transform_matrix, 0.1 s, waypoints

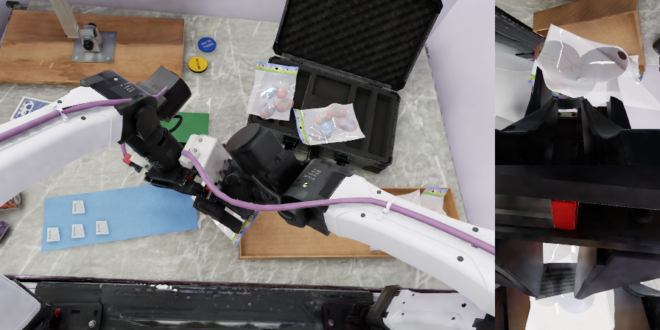R 211 -4 100, 21 61 -76, 94 -34 -1, 65. L 212 9 138, -27 -53 -81, 90 -43 -2, 25. Camera 13 4 707, 41 -9 -91, 0 -100 9
right matrix: 0.269 0.939 0.215 0.211 0.710 -0.344 0.614 -0.004 0.650 -0.013 -0.760 0.100; gripper: 0.065
left matrix: 0.341 0.901 -0.269 0.212 0.731 -0.434 -0.527 0.009 -0.592 -0.017 -0.806 0.138; gripper: 0.025

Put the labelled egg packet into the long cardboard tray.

right gripper: 0.058
left matrix: 0.347 0.900 -0.262 0.212 0.734 -0.435 -0.522 0.010 -0.584 -0.011 -0.812 0.137; gripper: 0.039
